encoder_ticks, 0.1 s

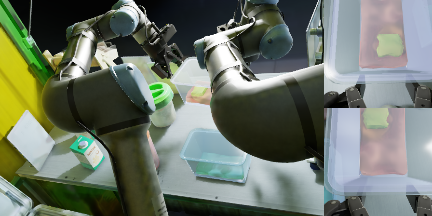R joints -64 -123 -70 -63 110 -55, 709 97 218, 4 39 -92, 99 -12 -1, 61. L joints -64 -131 -51 -103 68 125, 733 309 224, -5 -43 -90, -99 12 0, 60. Camera -100 -229 866, 62 50 -60, 39 -86 -32
1325,645,1249,1328,3298,1418,61,1323,555,1473,872,2827,3469,60

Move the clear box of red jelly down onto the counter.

1315,623,1286,1312,3303,1406,60,1312,528,1519,857,2822,3459,60
